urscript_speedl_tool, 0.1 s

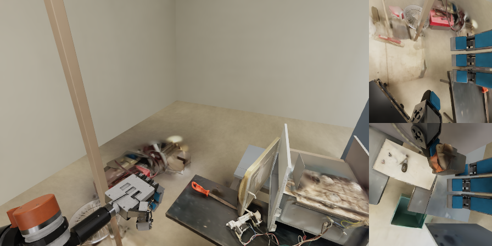R 744 517 477, -6 100 2, -70 -3 -71, 35, tips -98 -62 138, -111 -129 142, -68 -118 127, -42 -134 123. L -124 562 418, -9 99 5, 4 -5 100, 41, tips -100 64 136, -102 120 137, -74 133 135, -44 142 127. Base. Camera 675, 0 43 90, 100 -1 0

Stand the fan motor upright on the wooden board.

speedl(in_tool([-0.002, -0.003, 0.046, 0.00, 0.00, 0.00]), a=5) # right
rq_move(197) # right
set_thumb([0.000, 0.000, 0.000]) # right
set_index([0.000, 0.000, 0.000]) # right
set_middle([0.000, 0.000, 0.000]) # right
set_ring([0.000, 0.000, 0.000]) # right
speedl(in_tool([0.000, 0.000, 0.000, 0.00, 0.00, 0.00]), a=5) # left
rq_move(183) # left
set_thumb([0.000, 0.000, 0.000]) # left
set_index([0.000, 0.000, 0.000]) # left
set_middle([0.000, 0.000, 0.000]) # left
set_ring([0.000, 0.000, 0.000]) # left
set_base([0.000, 0.000, 0.00])
